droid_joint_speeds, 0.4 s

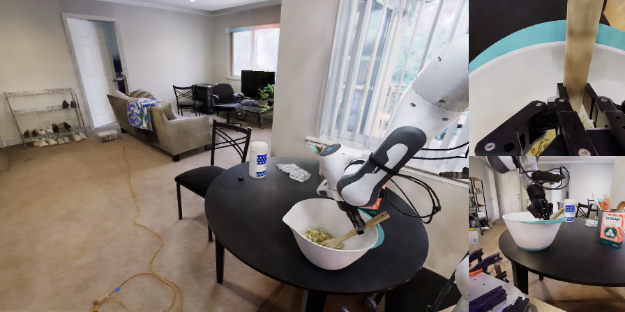R joints 0 3 -2 -150 -40 137 -40, 383 -91 135, -14 -43 -89, -95 31 0, 21. Camera -98 523 706, 87 -26 -41, -29 -96 1

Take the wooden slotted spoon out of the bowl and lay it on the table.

[-0.04, -0.15, -0.03, -0.04, 0.04, -0.07, -0.15, 1.00]
